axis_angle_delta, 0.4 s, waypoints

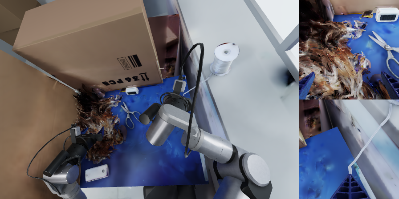R 491 -294 242, 62 -32 -72, -45 -89 0, 0. L 436 236 168, 79 -8 -60, -11 -99 -1, 103. Camera 252 -258 850, 39 19 -90, -12 -96 -25

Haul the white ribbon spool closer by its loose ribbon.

right position: 1.2 2.1 -0.1; rotation: -0.21 -0.73 -0.65 0.7; gripper: 0.0
